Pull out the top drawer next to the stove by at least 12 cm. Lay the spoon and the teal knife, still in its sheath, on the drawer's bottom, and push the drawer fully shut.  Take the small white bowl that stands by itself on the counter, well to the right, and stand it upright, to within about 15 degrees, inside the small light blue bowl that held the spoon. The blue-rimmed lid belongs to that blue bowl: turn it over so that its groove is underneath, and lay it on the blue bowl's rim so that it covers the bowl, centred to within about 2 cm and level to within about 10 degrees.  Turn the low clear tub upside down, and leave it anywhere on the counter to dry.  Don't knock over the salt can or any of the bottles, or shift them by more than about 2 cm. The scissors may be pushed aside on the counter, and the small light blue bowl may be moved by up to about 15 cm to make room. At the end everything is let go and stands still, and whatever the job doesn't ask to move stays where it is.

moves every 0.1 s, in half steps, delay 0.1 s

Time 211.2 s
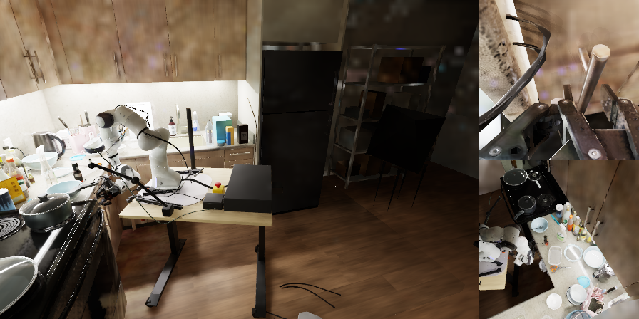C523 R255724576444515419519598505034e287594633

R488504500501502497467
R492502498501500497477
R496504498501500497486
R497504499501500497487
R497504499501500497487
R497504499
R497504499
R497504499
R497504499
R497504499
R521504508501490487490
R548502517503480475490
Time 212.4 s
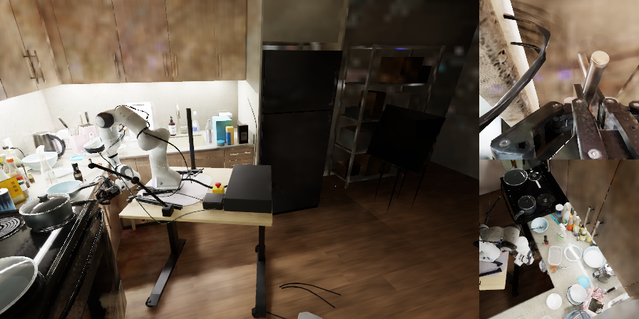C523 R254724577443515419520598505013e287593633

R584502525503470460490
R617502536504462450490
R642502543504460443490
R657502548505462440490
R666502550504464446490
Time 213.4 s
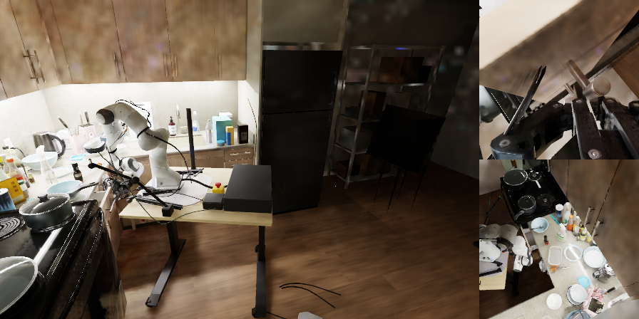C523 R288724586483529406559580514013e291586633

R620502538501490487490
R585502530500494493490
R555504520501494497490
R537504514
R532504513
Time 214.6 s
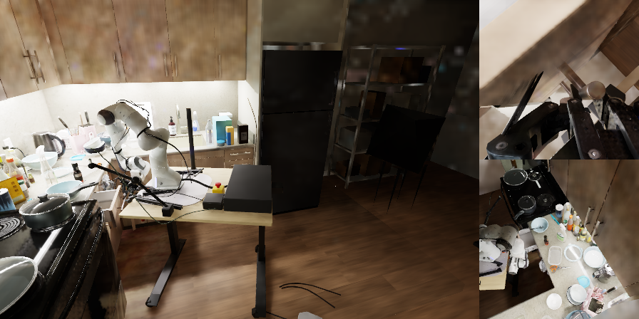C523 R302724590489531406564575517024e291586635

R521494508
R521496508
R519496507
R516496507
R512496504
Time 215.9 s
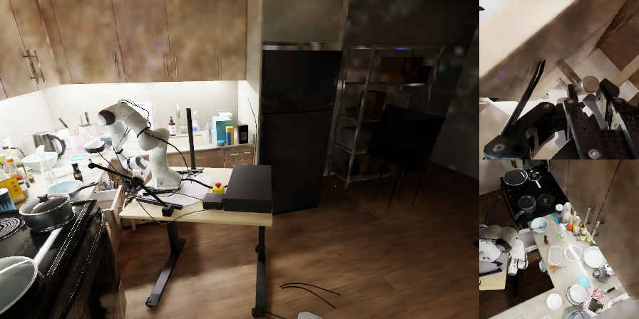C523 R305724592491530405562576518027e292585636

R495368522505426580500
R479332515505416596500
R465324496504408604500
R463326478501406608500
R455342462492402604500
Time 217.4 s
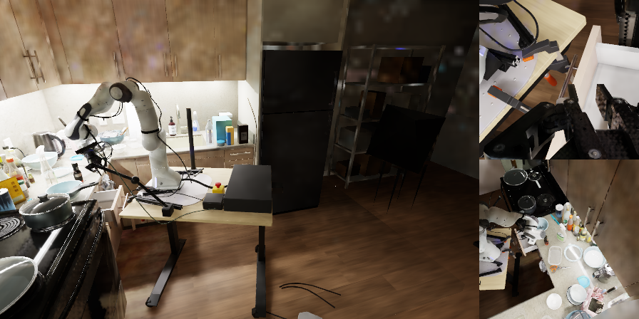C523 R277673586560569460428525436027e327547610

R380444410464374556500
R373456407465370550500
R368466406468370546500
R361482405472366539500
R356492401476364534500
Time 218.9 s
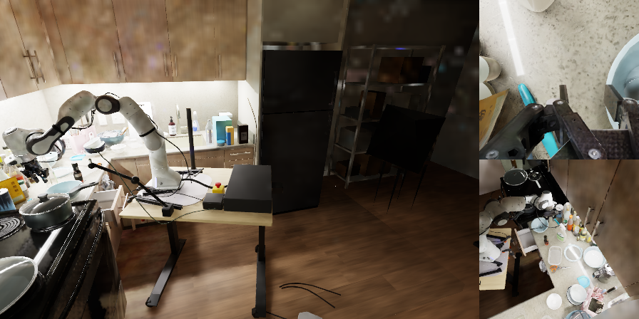C523 R201674557493596526599504512044e304565593

R412528416500434514510
R450508427498462508500
R477488437495484503500
R491474440493492504500
R496472441493496504500
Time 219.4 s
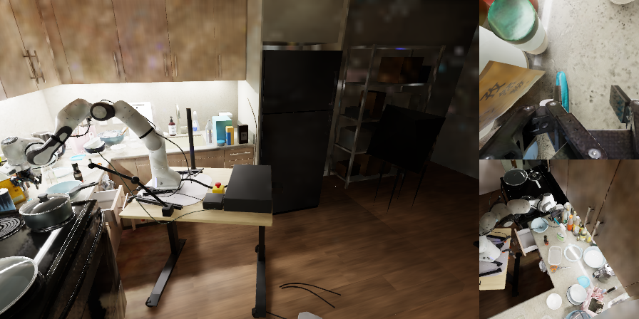C523 R188682553479595525589508545055e297574591

R502474442492498503500
R505480452494500501500
R507488470
R506496487
R507500500496506498500
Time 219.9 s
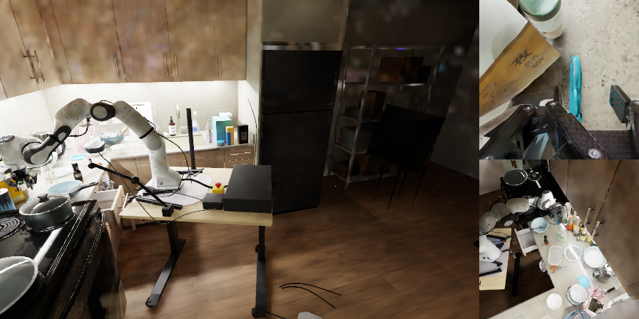C523 R187679546476595522587511548055e298574589

R507502503498506497500
R506502506
R503500505
R500500504
hold
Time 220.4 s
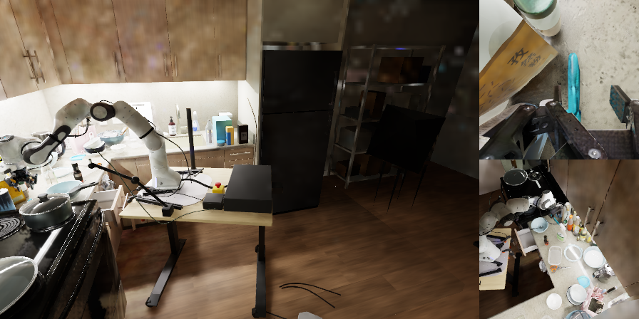C523 R188679546478595521588510546055e298574589

hold
hold
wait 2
R497540499
R494582501500496500500
R492598503
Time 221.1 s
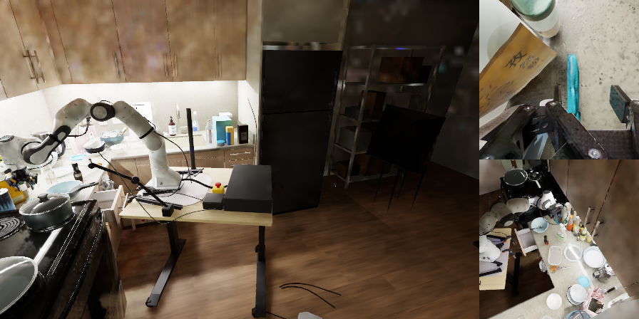C523 R188681546479595521589509545055e297575589

R487598501
R484584501501498506500
R481568500503498508500
R480542498503496508500
R479522497504496510500
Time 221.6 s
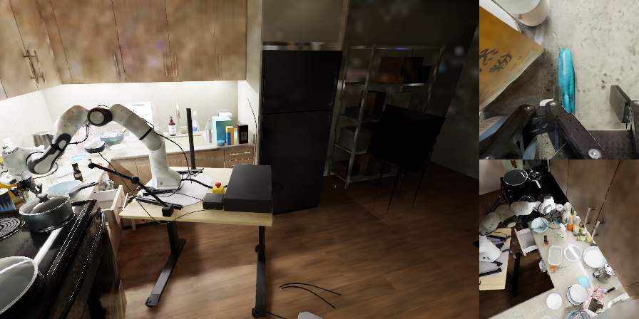C523 R189697547482596520589507545055e293581588

R479512497504496510500
R480510498504496510500
R483514499504496510500
R483518499504494510500
R483514499504494510500
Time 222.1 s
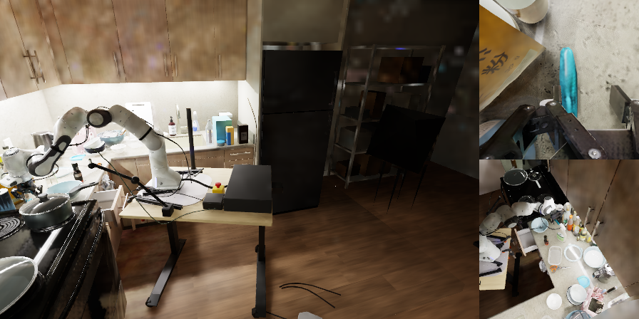C523 R189699546482596520589508544055e292583588

R485510498504496510500
R486506500504496510460
R486504500505496508460
R486504500504496507460
R490506499503496505460
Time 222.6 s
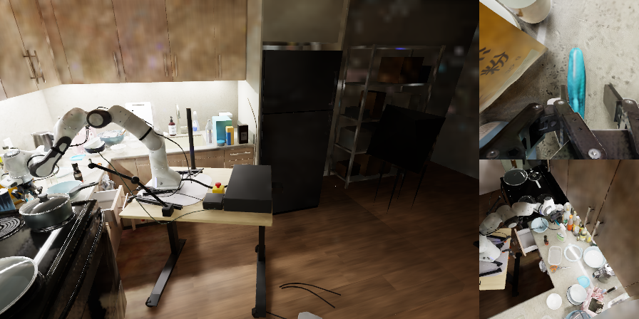C523 R188700546480596520589509545038e292584588

R492504498502498503467
R494500501502498503477
R494500501502498503481
R497500502501498502481
R499500503501500502481
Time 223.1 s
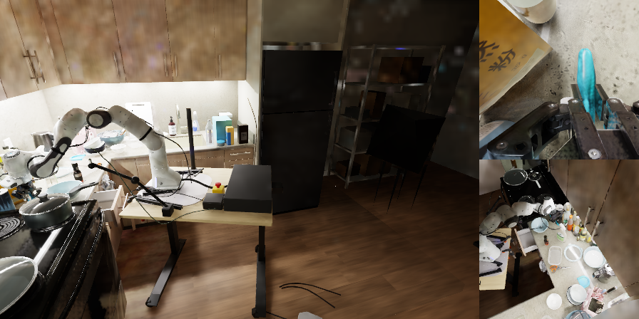C523 R187700546478595521588510546020e292584587

hold
hold
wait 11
R503466501
R503430501
R507386503
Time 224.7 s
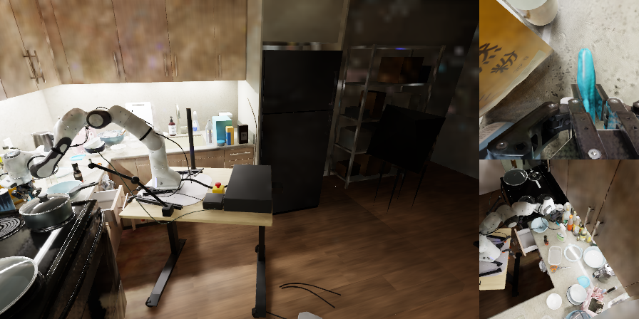C523 R186700546477595521588511546020e293583587

R514348503
R545338515500502496490
R575344522499502494490
R622384544497508495490
R660420563497514495490
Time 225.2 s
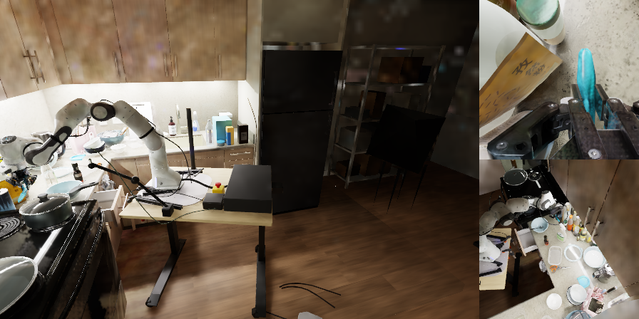C523 R187677547473594523589514544020e300571589

R688448578496522498490
R700460582494524501490
R705466582492526503490
R706466584493526504490
R703470583494528506490
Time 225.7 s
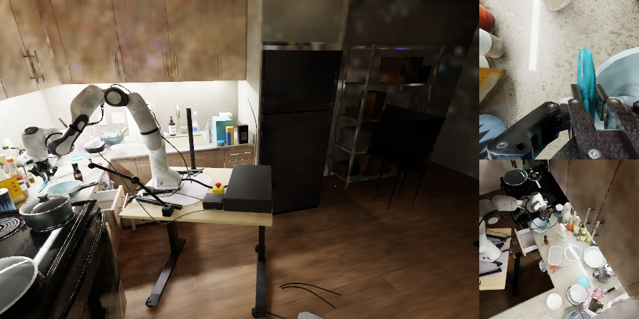C523 R214670560476593527593515533020e320552596

R701474580495528508490
R697478577495528508490
R694480577496526509490
R687486569495526510490
R680488565496526512490
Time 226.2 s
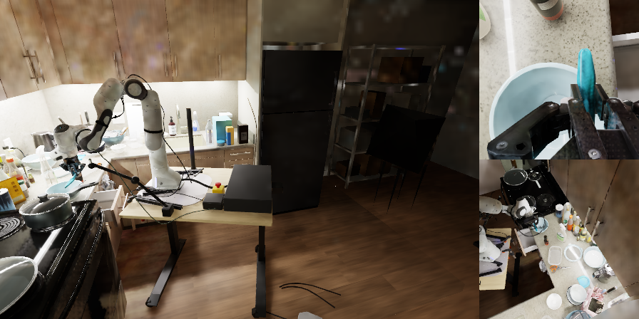C523 R248669575477592530597518517020e347542602

R654508555495524510490
R630526546496522509490
R594560533495514508490
R563588522497508507490
R532614513
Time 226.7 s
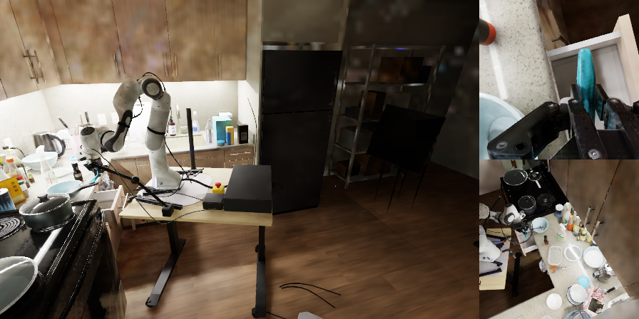C523 R273676584477592532597523504020e365540606

R509634506
R496640498
R490640487496504493490
R478628480496504493490
R471618476495504496490
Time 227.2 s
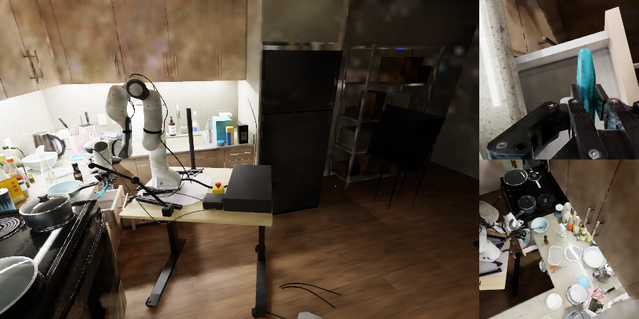C523 R280699588474591533597526504020e345542602

R466596476494512501490
R464578485494522506490
R461554491493534511490
R460536492492542517490
R459526495491546520490
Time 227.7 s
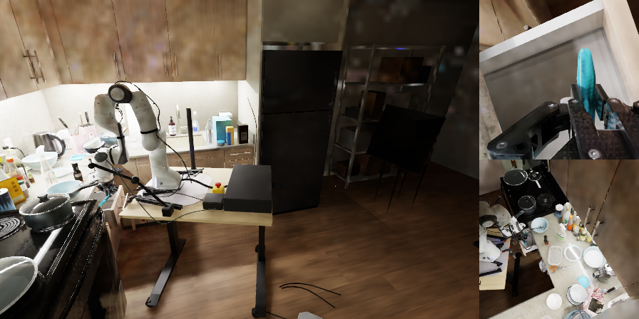C523 R280714585478593531596526491020e322550603

R462520496492546521490
R463518497492546521490
R465518496492546521490
R465520496492548521490
R464520494492548521490
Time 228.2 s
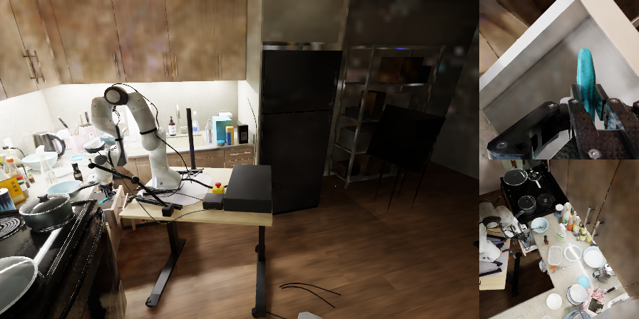C523 R279719585478593531586533461020e316554603

R464520494492548521490
R464520494492546521490
R467530500494534518490
R467538504499522513490
R470548509501510509490
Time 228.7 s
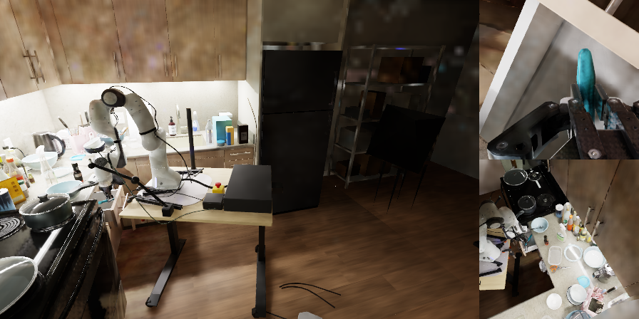C523 R278723585478593531568537437020e311557603

R471556511501504506490
R471542506503500505490
R469528500
R471514495503500505490
R471504495504500507490
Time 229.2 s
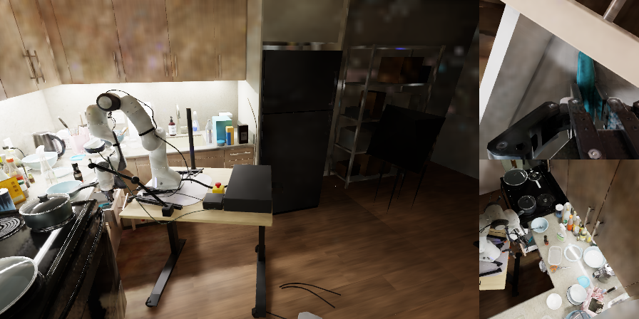C523 R278730587479593531566537434020e305563603

R469498496504500507490
R469496496504498507490
R474498495501500506514
R483498496502500503511
R493500497501500502511
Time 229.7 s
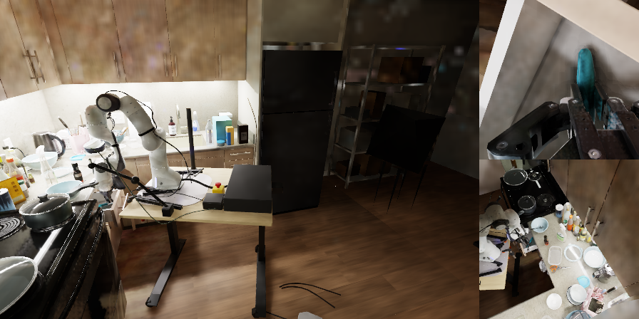C523 R275730587476592532565539435023e304563602

R499502498
R503502498
R504502500
hold
hold
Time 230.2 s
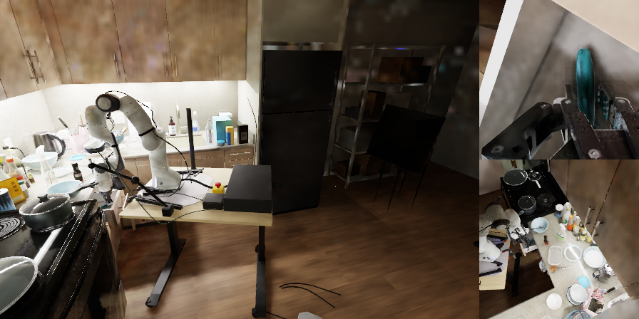C523 R274730587476591532565540435031e304563602

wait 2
R501472502
R504446502
R505420504
R509400506
R516376511507502500500
R521360515514506503500
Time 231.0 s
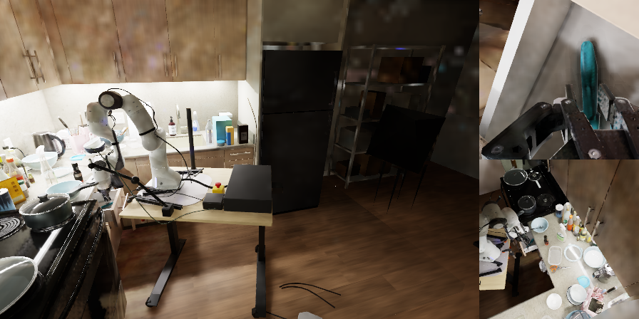C523 R273724586476591533564541434031e310558602

R525344517521512503500
R524332520526516505500
R523316521531522500500
R519304519531526497500
R507306507529530494500
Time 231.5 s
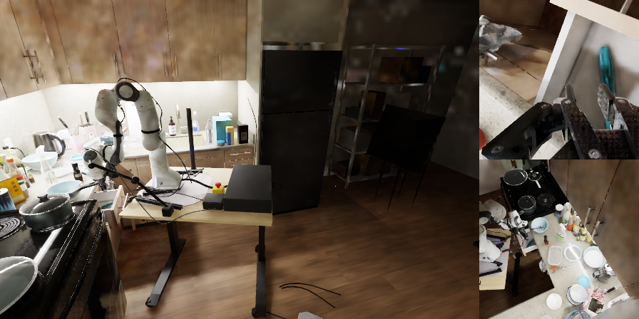C523 R275698586481585549554550433031e334545600

R494316494527532490500
R471350469503532470500
R453382447478534450500
R430424430460534440500
R412454423453532435500
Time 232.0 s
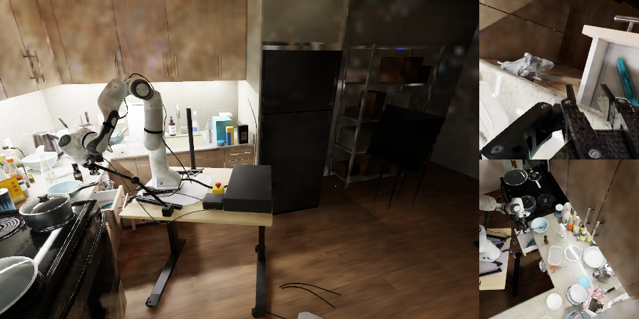C523 R272667583502581559545552427031e349542599

R398494415451520444500
R391524408450510451500
R392544407449504456500
R397548406450500461500
R423534430461500472500
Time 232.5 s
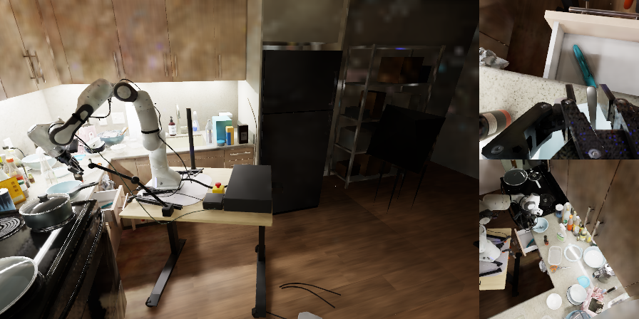C523 R255666571531589534546518413031e328548599

R450518454474500481500
R473502472483500487500
R488492481486498492500
R493486485488498496500
R497486488491498496500
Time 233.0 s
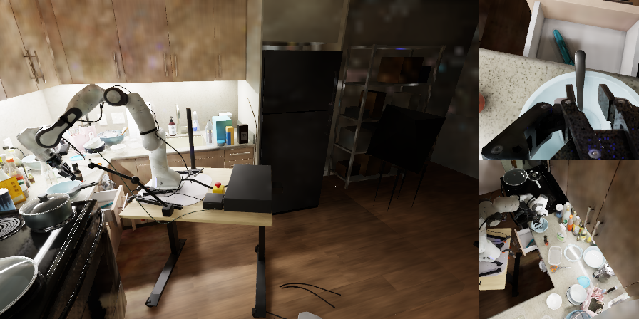C523 R248670565539589525546504411031e315554599

R497490492493498497500
R499494498
hold
hold
hold
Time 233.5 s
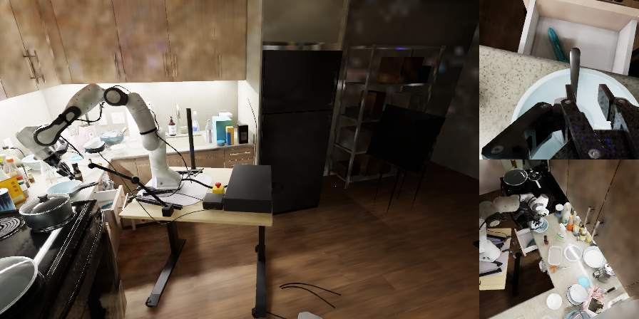C523 R247669563540589522547500412031e315555600

hold
hold
R501546506500496500500
R502590511500492500500
R502618511500494500500
R500630512501494502500
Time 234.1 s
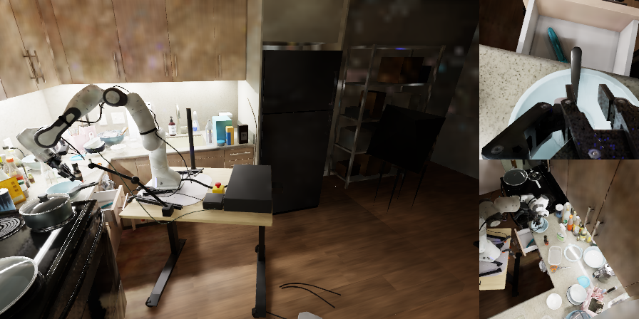C523 R248673564541589521548499412031e314556599

R496596509502494503500
R494556509503496505500
R490524506504496507500
R489508505504496510500
R487504506504496510500
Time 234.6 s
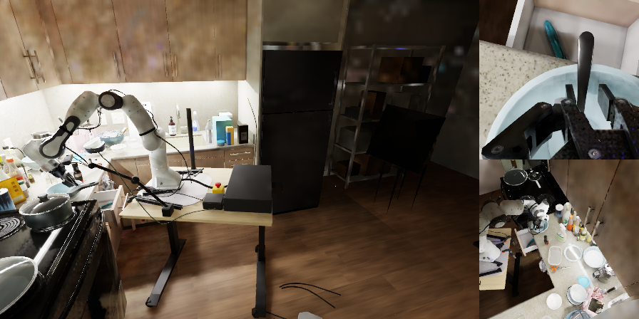C523 R249687564543588521548497412031e308560599

R490504506504496510500
R494504506504498507469
R499502506503500505469
R503500505504500502472
R504500502503502501482
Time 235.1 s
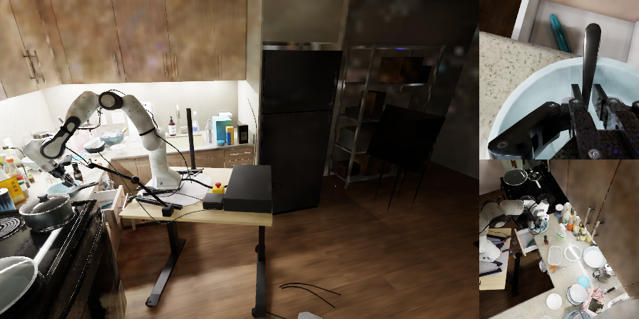C523 R247688565540589522550499414014e308560599

R504498502501502502491
R503498501500502500491
R501458502489494516491
R499416498476488534491
R524392508468474543491
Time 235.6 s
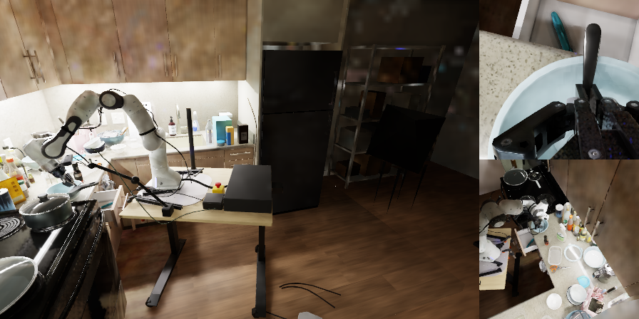C523 R246687564535591522551501414010e312558599

R557378519464462544491
R608406536466442536491
R645438551471424530491
R665486560477420524491
R666518562480422522491
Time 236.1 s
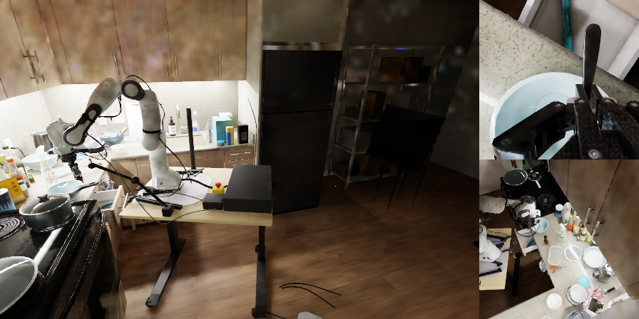C523 R257671567508599507575499433010e343543602

R641554551484436520491
R610576540486448516491
R567604524490466511491
R534624509492480505491
R510632496493490500491
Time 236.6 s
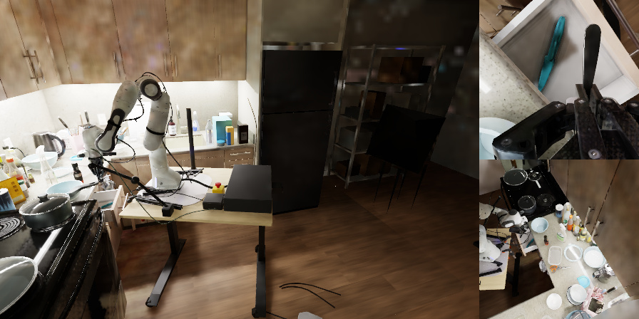C523 R280683576495600502592505462010e363540603

R496638486494494494491
R487632482496496493491
R483626480496498493491
R478614476494504494491
R472606475494508494491
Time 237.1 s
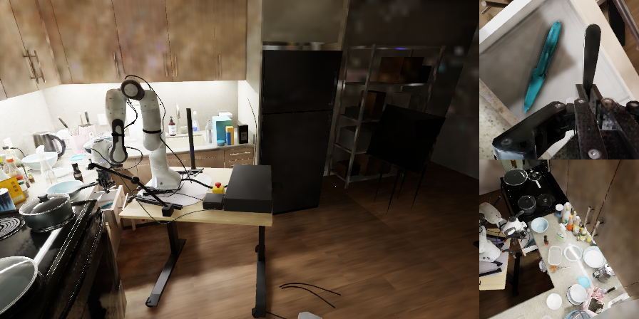C523 R284704577494600500594506466010e339544602

R468594468497514495491
R465586463500518496491
R463580464501518497491
R464578466502518499491
R469580477502518499491
